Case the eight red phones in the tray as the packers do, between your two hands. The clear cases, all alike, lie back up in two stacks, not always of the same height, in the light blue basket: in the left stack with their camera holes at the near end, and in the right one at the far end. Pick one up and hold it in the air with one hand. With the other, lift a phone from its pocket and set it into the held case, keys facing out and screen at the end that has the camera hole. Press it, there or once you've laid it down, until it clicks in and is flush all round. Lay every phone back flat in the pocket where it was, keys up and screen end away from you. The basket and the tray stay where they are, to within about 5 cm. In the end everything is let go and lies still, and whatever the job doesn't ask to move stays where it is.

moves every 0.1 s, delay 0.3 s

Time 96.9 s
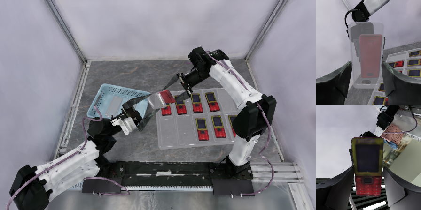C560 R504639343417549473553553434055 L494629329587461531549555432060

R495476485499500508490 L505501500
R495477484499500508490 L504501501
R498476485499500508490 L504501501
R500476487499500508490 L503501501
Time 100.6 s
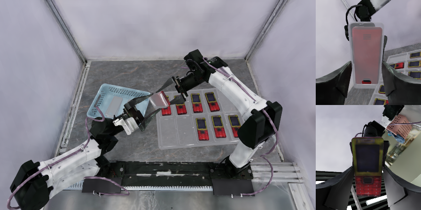C560 R498635337413540471548553430055 L496629330586460531549555432060

R482488473501493502490 L510495500
R485489475501493502490 L508496498
R488490477501493502490 L506497497500503501490
R490490479501493502490 L504497495500503501490
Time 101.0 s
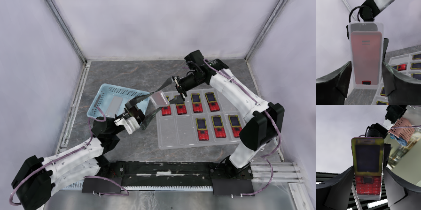C560 R498635338412541475545554429055 L496629331585458530551555434060

R493490480502493501490 L502497494500503501490
R495490482502494501490 L501499494500503502490
R496490484501494501490 L501500495500503502490
R496491486501495502490 L501501497
R496492488500495502490 L502502499
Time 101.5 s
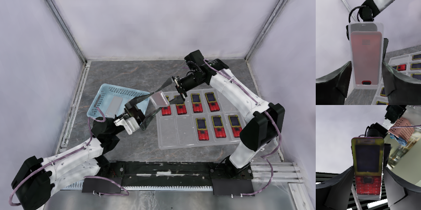C560 R498634337413541475546554429055 L496628330586458530550556434060

R495492489500496502490 L502502500
R495492489500496502490 L502502501
R495492489500496502490 L502502501
R495492490500496502490 L502502501
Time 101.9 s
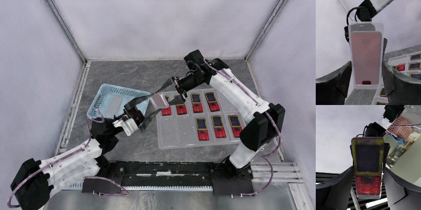C560 R498634336413542474547554431055 L496628329586458528549556433060

R496493491500497502490 L502502501
R497495492500497502490 L502503502
R497497494 L502503502
R498497495 L502503502
